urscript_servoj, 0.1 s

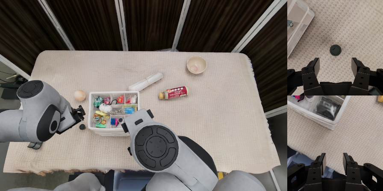R joints 48 -53 3 -169 -2 122 -24, 200 -33 262, 12 3 -99, 49 -87 3, 30. L joints -6 -21 19 -169 14 145 98, 298 303 115, -8 1 -100, -60 80 5, 54. Camera 144 -26 842, 37 1 -93, 1 -100 -1
servoj([0.8311, -0.9222, 0.0473, -2.9413, -0.0376, 2.1226, -0.4191]) # right
rq_move(165) # right
servoj([-0.1002, -0.3606, 0.3270, -2.9571, 0.2376, 2.5221, 1.7102]) # left
rq_move(93) # left

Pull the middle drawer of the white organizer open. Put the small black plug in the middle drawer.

servoj([0.9808, -0.7734, 0.0388, -2.9511, -0.1315, 2.2727, -0.7479]) # right
rq_move(164) # right
servoj([-0.1086, -0.2929, 0.3365, -2.9648, 0.2585, 2.5785, 1.7621]) # left
